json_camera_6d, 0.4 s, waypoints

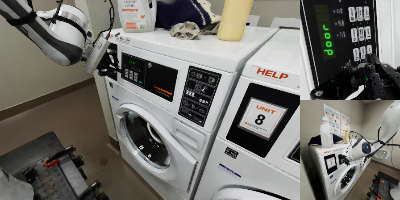R -147 -142 700, 62 29 73, -52 85 10, 0. Camera 144, -2 -82 -57
{"arm": {"position": [-0.147, -0.142, 0.700], "rotation": [0.587, 0.444, -0.677, -0.523, 0.846, 0.102], "gripper": 0.000}}

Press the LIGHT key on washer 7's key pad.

{"arm": {"position": [-0.155, -0.135, 0.690], "rotation": [0.591, 0.453, -0.668, -0.527, 0.843, 0.105], "gripper": 0.000}}
